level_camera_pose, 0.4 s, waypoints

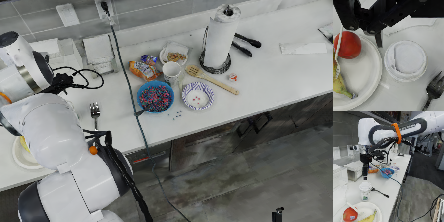R -434 843 475, 0 100 1, 69 -1 72, 88. Camera 1037, 0 89 45, 100 0 0
R391711369500600501569499572088

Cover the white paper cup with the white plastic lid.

R391711369500600500569500572088
